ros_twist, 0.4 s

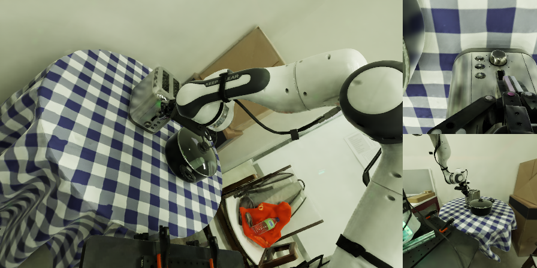R 631 84 134, 27 -2 -96, 8 100 0, 0. Camera 18 512 612, 62 -64 -46, -15 -67 73

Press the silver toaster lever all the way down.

twist: {linear: {x: 0.000, y: 0.000, z: -0.026}, angular: {x: 0.00, y: 0.00, z: 0.00}}
gripper: {position: 0.000}
